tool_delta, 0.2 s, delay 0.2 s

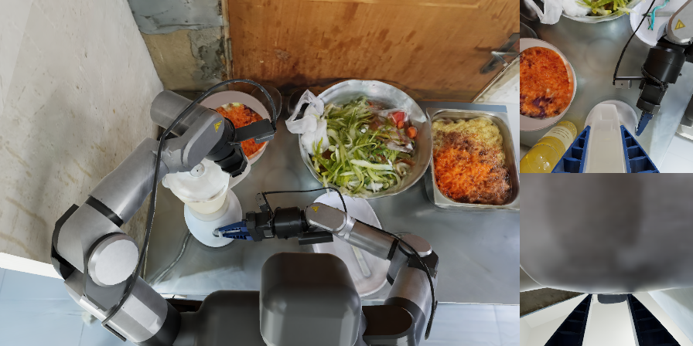R -89 1148 228, -97 22 -8, 23 95 -23, 34. L -37 878 350, 31 94 13, 36 1 -93, 28. Camera 1261, 1 94 34, 100 -1 0

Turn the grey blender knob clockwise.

R493491514501499500500 L498501501500499500472
